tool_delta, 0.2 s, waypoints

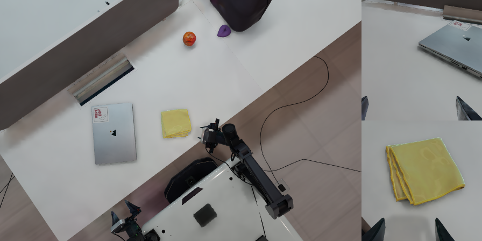R 119 1028 12, -75 63 22, 19 -11 98, 52. L -292 1036 -360, -61 25 75, 75 -13 65, 88. Camera 1142, 1 100 7, 100 -1 0

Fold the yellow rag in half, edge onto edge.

R508493510513492489494
